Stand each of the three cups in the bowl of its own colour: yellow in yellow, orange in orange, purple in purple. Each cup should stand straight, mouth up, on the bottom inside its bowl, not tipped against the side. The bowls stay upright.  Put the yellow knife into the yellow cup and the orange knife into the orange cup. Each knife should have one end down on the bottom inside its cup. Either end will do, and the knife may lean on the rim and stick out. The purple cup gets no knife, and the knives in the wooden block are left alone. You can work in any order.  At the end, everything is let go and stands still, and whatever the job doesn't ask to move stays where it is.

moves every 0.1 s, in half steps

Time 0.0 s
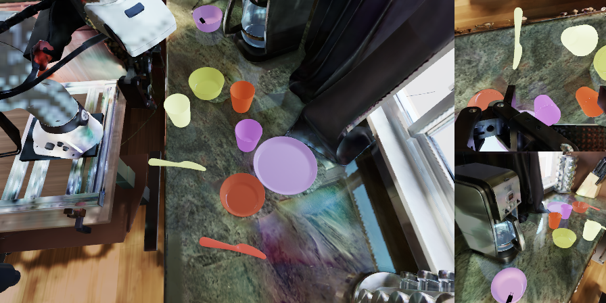C563 R469596329501599512506488599089e353528355

R497518511499500501500
R496534524499498504500
R496554538497498506500
R496564547496498507500
R496570552494498509500
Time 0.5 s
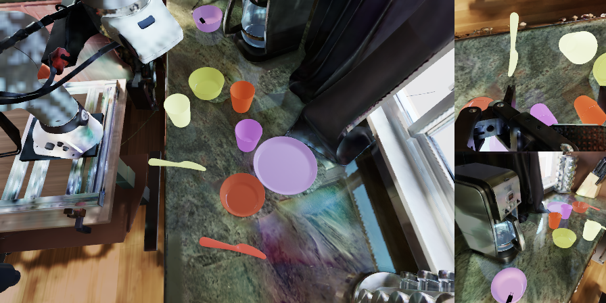C563 R468604334497599511505489599089e353528355

R496572552494496509500
R496572552493496510500
R496572550493496510500
R496572550493498510500
R495572548492498509500
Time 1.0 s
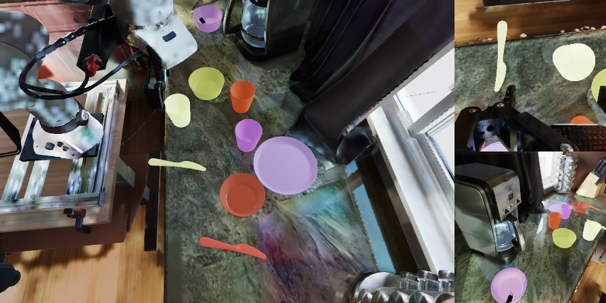C563 R466618343490599508502492600089e356527355

R495572548492496509500
R496570550493496510500
R496570550492496511500
R498570548492496511500
R499568547492496509500
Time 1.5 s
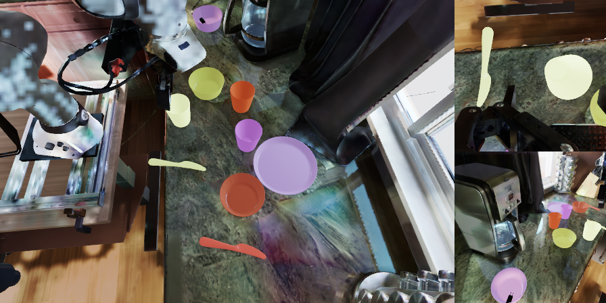C563 R464631353482598503498496600089e362525356

R499562541493498507500
R499552535494498506500
R500532523
R500524520
R502520518
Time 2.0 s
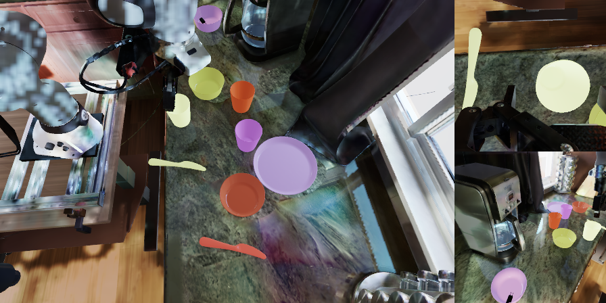C563 R464639357479598500496499600089e368524357

R502520518499502501500
R500520520
R502520521
R502520521499502501500
R502518521
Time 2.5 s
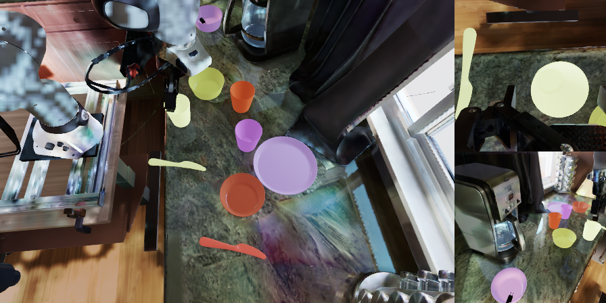C563 R463642359478597499496500600089e370524357

R502516518
R502512516
R502506513
R503504511
R503502511
R503502511
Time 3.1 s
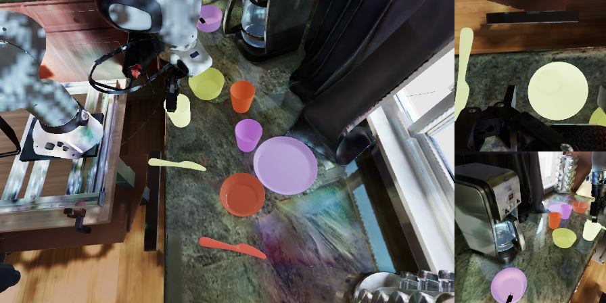C563 R463644360477597499496500600089e371524357

R503502511
R501502510
R501500507
R500500503
hold
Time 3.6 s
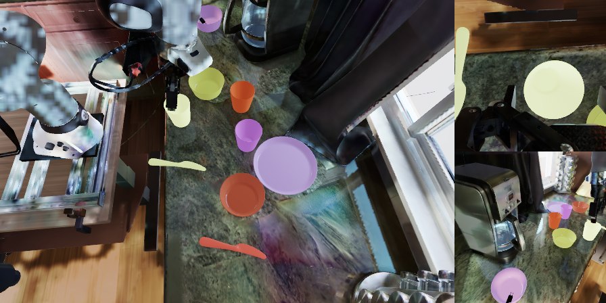C563 R464644362478597499497500600089e371524357

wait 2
R500528503
R503556506
R501574504
R500580503
R499558501
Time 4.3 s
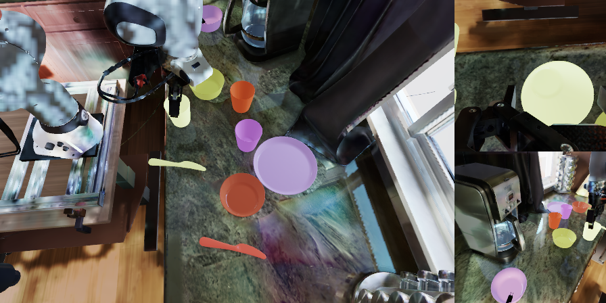C563 R464654362478598499497500600089e377524358

R501532501
R501510501
hold
R503494503
R503494503
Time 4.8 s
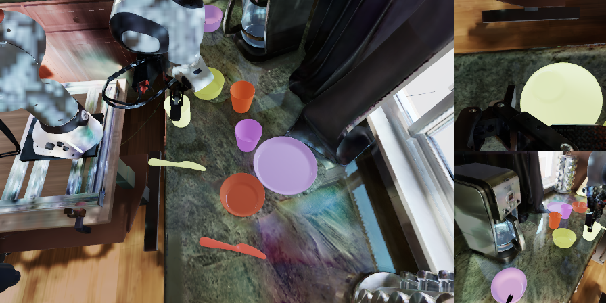C563 R464657362477597499497500600089e380524358

R501496501500498500469
R503496500500498500469
R503496500500498500472
R501496499500500500481
R499496499500500500481
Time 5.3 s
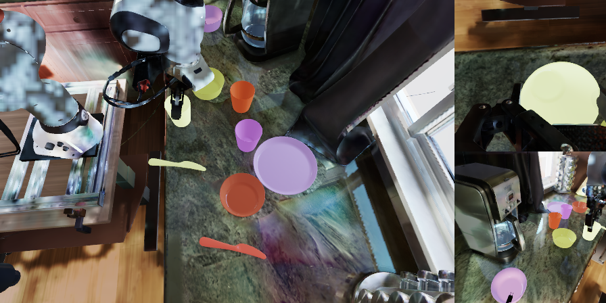C563 R464657362478597499497500600077e380524358

R499498499500500500481
R499476499
R500454500500498500490
R500430506499494501490
R503414511499490501490
R509412523499486501490
R514416531499484501490
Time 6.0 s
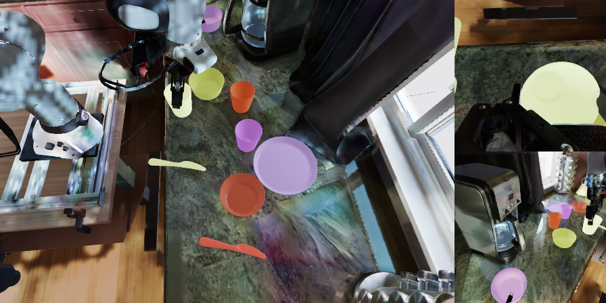C563 R466645365478598498493500600077e375524358

R522434544500482503490
R530448552500480503490
R537468562501480504490
R541482566500480506490
R547498569501480507490
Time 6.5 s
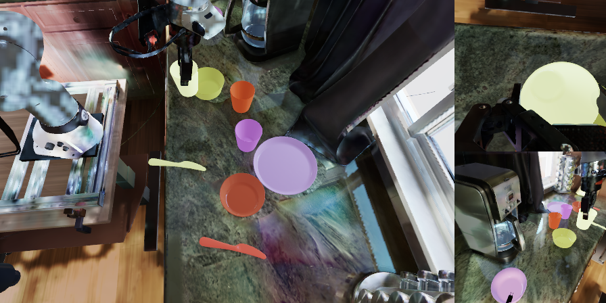C563 R472635377481598496482501598077e375524359

R550506569500480508490
R537510548500486508490
R536514544500488508490
R533514538500490508490
R531512537500490506490
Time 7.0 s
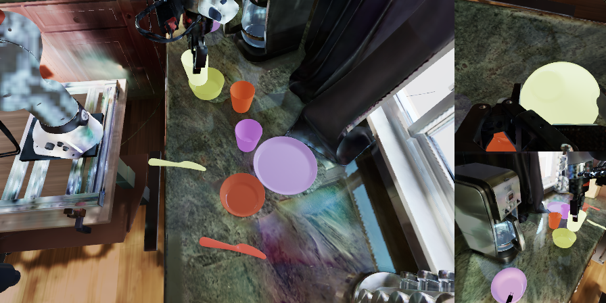C563 R479636387481598494474501597077e384524361

R526510528500492506490
R520516522500492506490
R517518517500494506490
R517520514500494506490
R516520513500494506490
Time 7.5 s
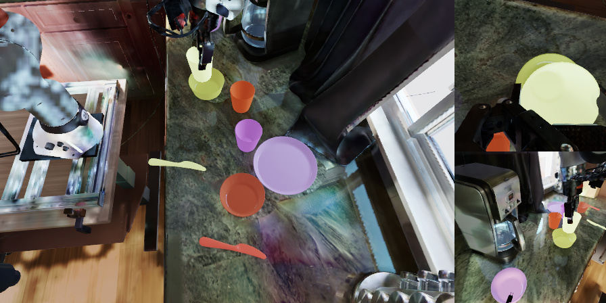C563 R481638392480598493471501596077e389524363

R516520513500494503490
R517520511
R517520511
R517518508
R516516504
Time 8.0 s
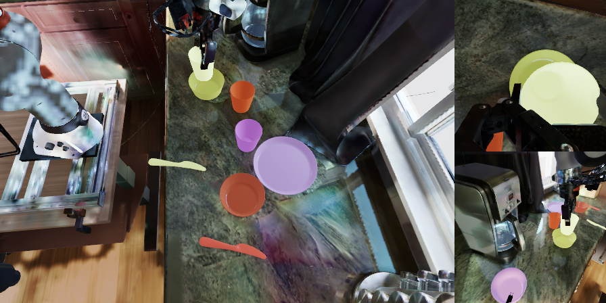C563 R482639394479597493469501595077e392525364

R513514501
R513512498
R513510498
R510510499
R508506497
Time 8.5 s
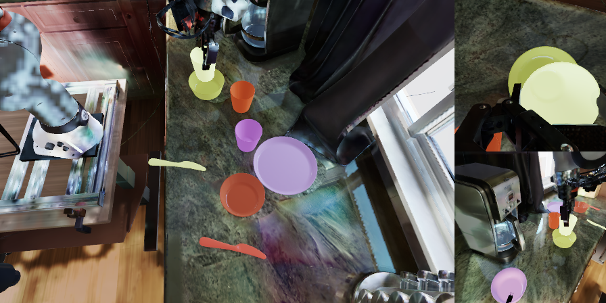C563 R484640394479597493469500595077e393525364

R504504496
R503500494
R501498496
R500498494
R500498494
R500498494
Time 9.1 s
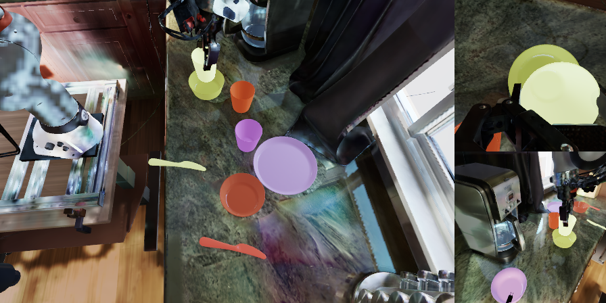C563 R484641395479597493469500595077e394525364

R499498496
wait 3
R497522497
R497546497
R497568497
R497582497
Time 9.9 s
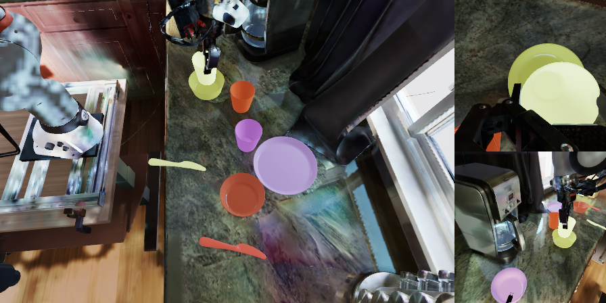C563 R484646394479598493469500595077e396526365

R497576497
R499562496
R500544497
R500532497
R499520496
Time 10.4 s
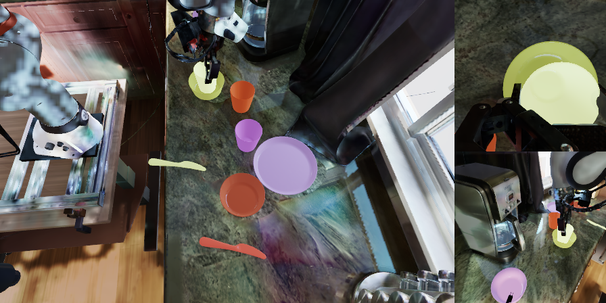C563 R484655394478597493469499595077e401527366

R499514496
R497510494
R497508494
R497508494497498500514
R497508494497498500512
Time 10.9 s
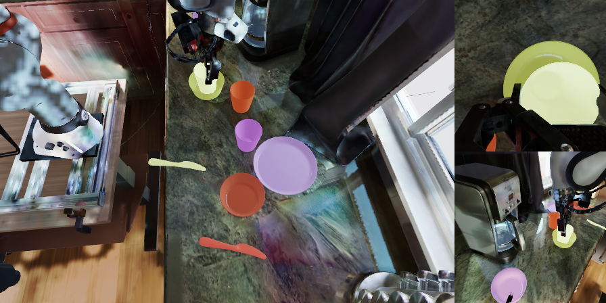C563 R484656394478597493468500595080e402527366

R499508496500500500512
R499506499500500500505
hold
hold
hold
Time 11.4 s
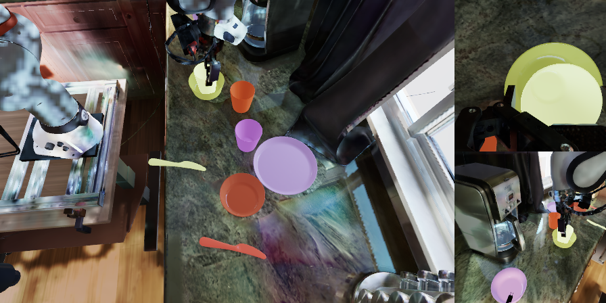C563 R484656394478597493468500595089e402527366

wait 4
R506474503
R513448504
R523436491
R525428474
R531440449500504500500
R536452429501510499500
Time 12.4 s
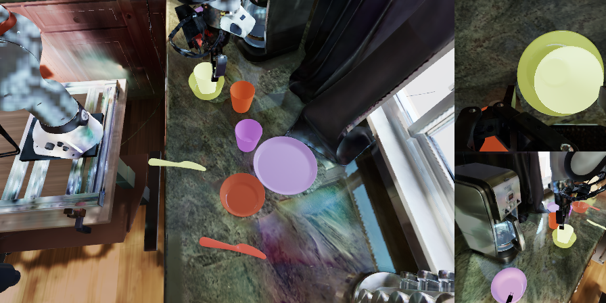C563 R490649390481598494470500595089e401527365

R539468418501514496500
R539476415501518496500
R539482418501520493500
R543486422503520491500
R545490423501520490500
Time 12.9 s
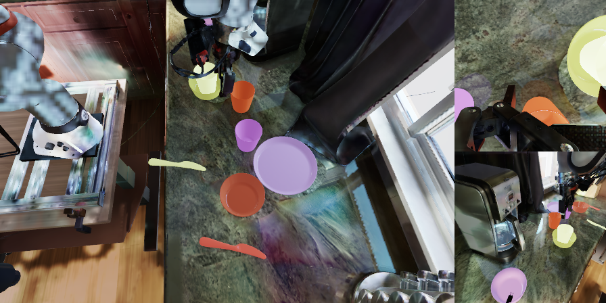C563 R498646373485599497482501598089e401527362

R548492423503522489500
R550494423503522489500
R552496425503524489500
R553498426501524490500
R555500427501526490500
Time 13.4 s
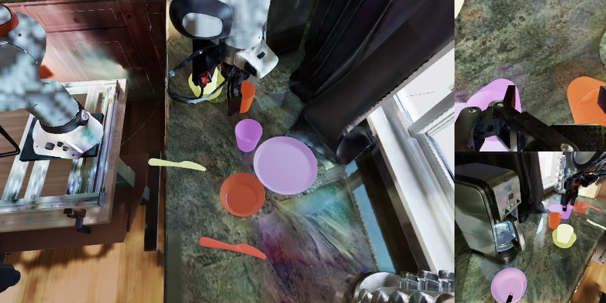C563 R506646357492600498496501600089e402527359

R555500433501524490500
R551500443503522491500
R544500456503520494500
R532498476504514496500
R528498486504512496500
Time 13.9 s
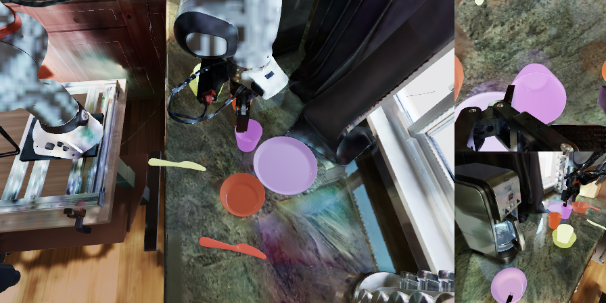C563 R512646345497600498505502600089e406529357

R527498490506512497500
R524498490506512497500
R524498490506512497500
R523498491504510499500
R523498494504510499500
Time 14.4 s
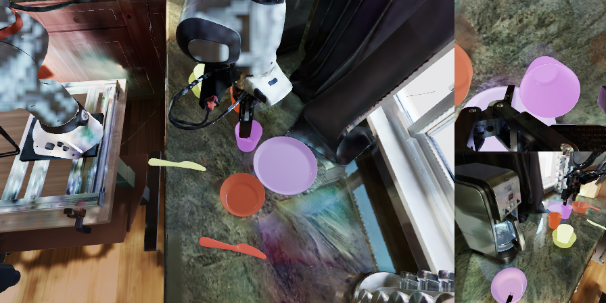C563 R515646341499600498509503600089e407529357

R521498496504510499500
R521498496506510497500
R518498498506508497500
R516498504504508499500
R513498507506506500500
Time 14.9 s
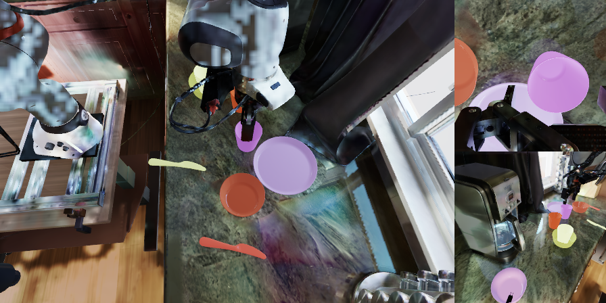C563 R516646338500600497511503599089e409529356

R511498511506506500500
R511498511506506500500
R510498510506506500500
R509498508506504500500
R504498507
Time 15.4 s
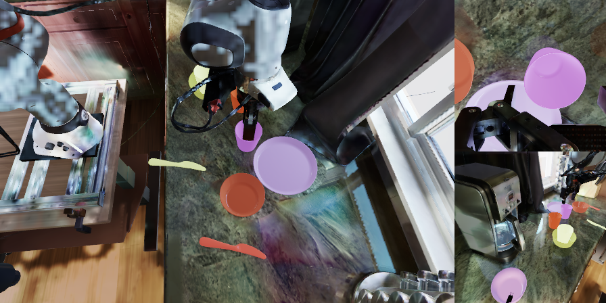C563 R518646339500600499513501599089e409530356

hold
hold
R496500501
R494500500
R496498501
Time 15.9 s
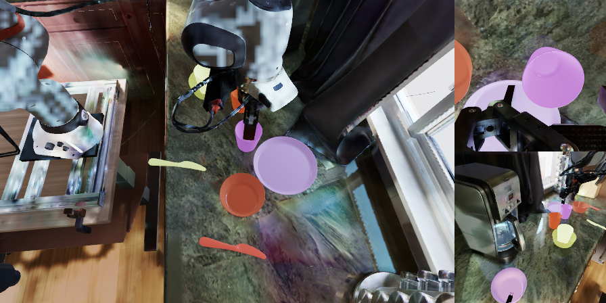C563 R518646340500600500513500599089e410530356

R497498500
hold
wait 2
R500526500
R499552501
R500570500
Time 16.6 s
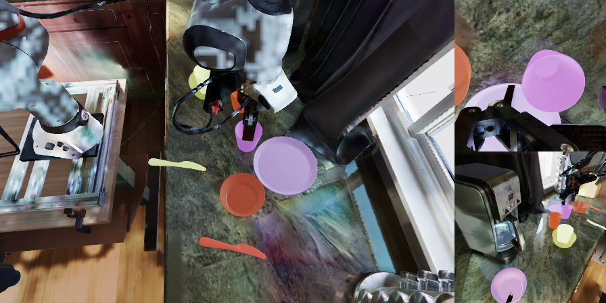C563 R517648340498600500513500599089e411531356

R501580499
R503560500
R503536500
R503516500
R504504501500498494500
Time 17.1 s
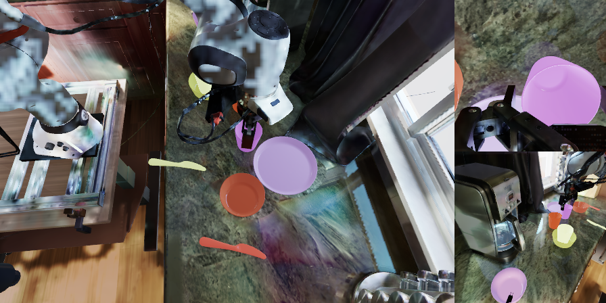C563 R517657340497600500514500599089e416533356

R504500501500498494500
hold
R496502501500500497469
R496502501499500499469
R496500501499500499472
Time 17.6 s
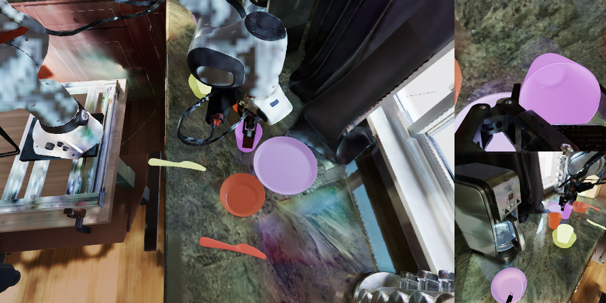C563 R518658339500600500513500599078e416533356

R496496501500500500481
R496496501500500500481
R497496503500500500481
R499474501
R500450500500498500490
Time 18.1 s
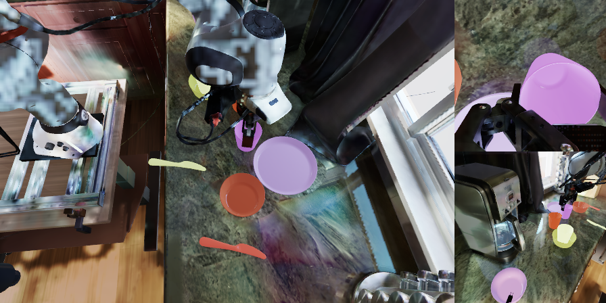C563 R518656340500600500513500599078e414532356

R499424499499492501490
R496408499500488503490
R493398501499484504490
R492396503497482503490
R483402511496482504490
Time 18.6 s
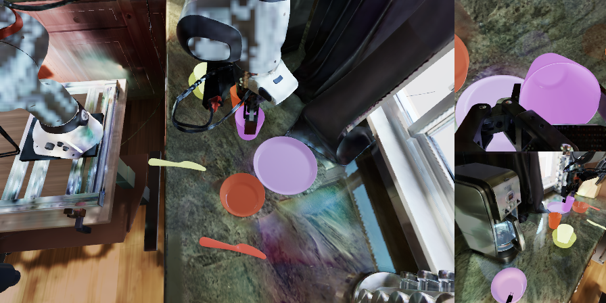C563 R518641342502600502506498600078e406529356

R473410519496480504490
R479438513494486506490
R484464504494490506490
R491486494494494506490
R496500490494496506490
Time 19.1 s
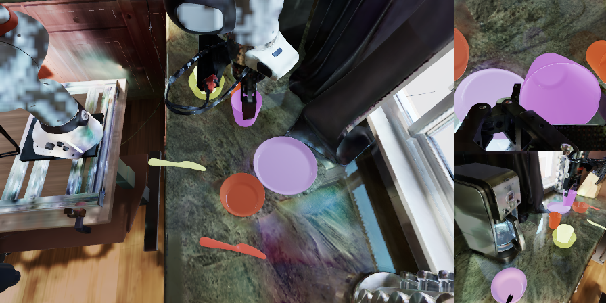C563 R515631345502600502499498600078e400527357

R496504490494498506490
R497502489494498506490
R500502492494500506490
R503500494
R506500497
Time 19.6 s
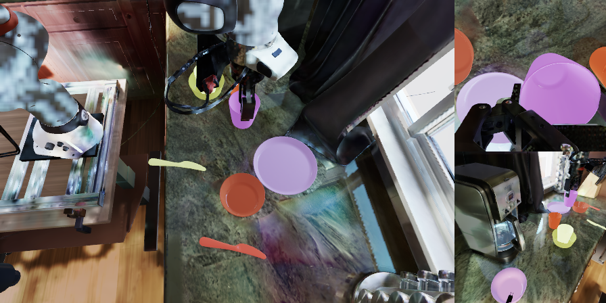C563 R514631344500600500497500600077e400527357

R508500497
R508500497
R506502497
hold
hold
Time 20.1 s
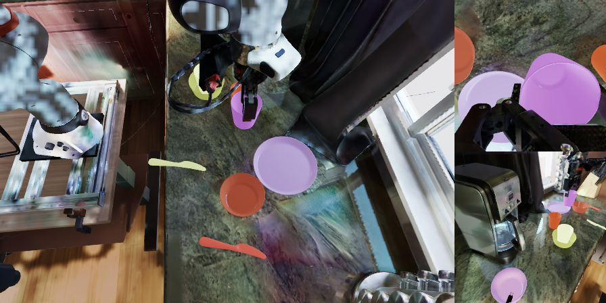C563 R515631343499600499499501600077e401527357

hold
hold
R483484520501492499490
R466470540501486499490
R450464560501480499490
R434464570501476499490
